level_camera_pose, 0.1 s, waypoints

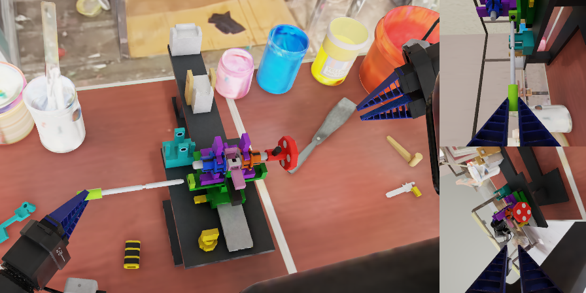R 301 514 419, -81 57 -14, 58 74 -34, 18. L -128 658 308, 52 0 86, 0 100 0, 15. Camera 856, 11 83 54, 99 -14 0
R575628355419557486558574466018 L468664327552500586500600500015

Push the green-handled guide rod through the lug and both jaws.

R575628355419557486558574466019 L470665327552501585499600499000
